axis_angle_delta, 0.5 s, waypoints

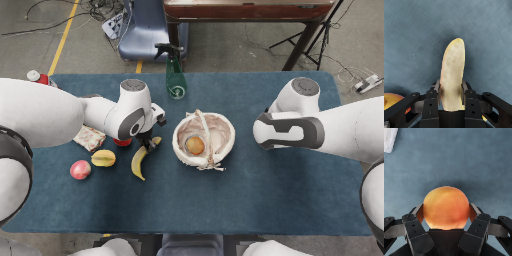R 466 -303 51, 1 1 -100, -99 -11 -1, 67. L 404 184 29, -26 8 -96, -68 -73 12, 27. Camera 138 -35 852, 39 4 -92, 2 -100 -3

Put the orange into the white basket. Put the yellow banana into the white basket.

right position: -0.9 2.2 6.6; rotation: 0.95 0.11 0.30 2.8; gripper: 2.7
left position: -0.4 -0.6 3.7; rotation: 0.01 0.01 1.00 12.3; gripper: 0.0
